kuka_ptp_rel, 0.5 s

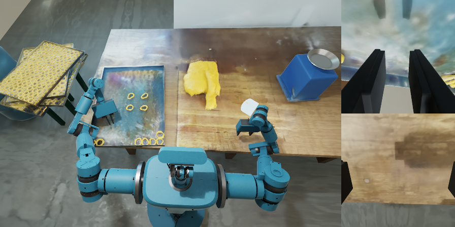R joints 148 -70 60 112 69 -142 -116, 378 -422 86, 0 -1 -100, 3 -100 1, 72. L joints -140 -60 124 -77 -78 128 -63, 432 472 72, -49 -24 -84, 44 -90 0, 17. Camera -148 23 1215, 50 3 -86, 4 -100 -1

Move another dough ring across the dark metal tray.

L: PTP_REL {A1 9.85, A2 10.52, A3 5.21, A4 -24.89, A5 -4.40, A6 3.59, A7 10.82}
L: GRIP(17.0)
